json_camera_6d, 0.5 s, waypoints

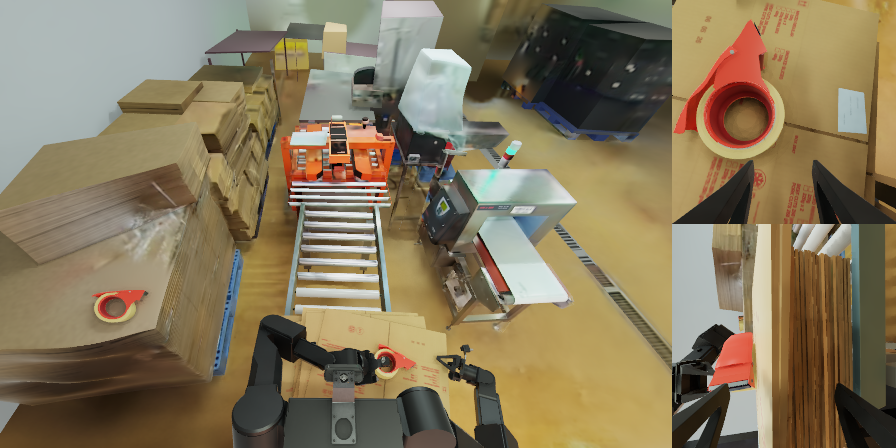R 421 563 1103, -89 -20 42, 19 66 73, 77. L 140 533 968, 58 54 61, 3 74 -67, 44. Camera 2155, 3 -67 -74
{"right": {"position": [0.421, 0.563, 1.103], "rotation": [0.422, -0.725, 0.545, 0.194, 0.659, 0.726], "gripper": 0.077}, "left": {"position": [0.140, 0.533, 0.968], "rotation": [0.811, -0.409, -0.418, 0.025, 0.738, -0.674], "gripper": 0.044}}

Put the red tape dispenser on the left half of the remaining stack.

{"right": {"position": [0.422, 0.564, 1.104], "rotation": [0.429, -0.723, 0.541, 0.191, 0.658, 0.728], "gripper": 0.077}, "left": {"position": [0.170, 0.550, 0.998], "rotation": [0.811, -0.409, -0.418, 0.028, 0.741, -0.671], "gripper": 0.045}}
